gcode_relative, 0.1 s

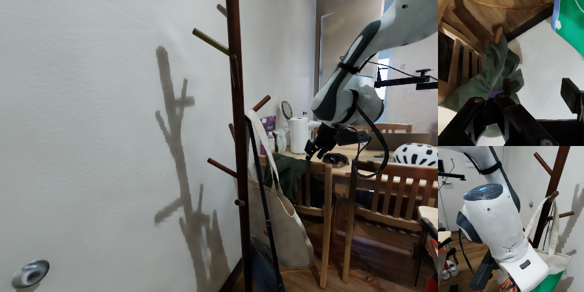R 465 -258 225, 41 -19 -89, 52 85 6, 59. Camera 297 562 502, 62 -75 -24, -78 -62 -10

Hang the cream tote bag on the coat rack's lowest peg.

G91 G1 X-3.4 Y19.1 Z13.9 A0.5 B-0.1 C2.3 S55.9
